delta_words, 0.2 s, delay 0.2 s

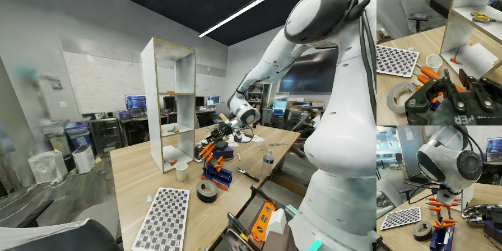R 140 296 691, -84 54 8, 0 -14 99, 28. Camera 597, 0 27 96, 100 0 0

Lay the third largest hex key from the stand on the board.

R right 49 down 84 near 56 tipnear 6 cw 25 tipleft 7 open 1
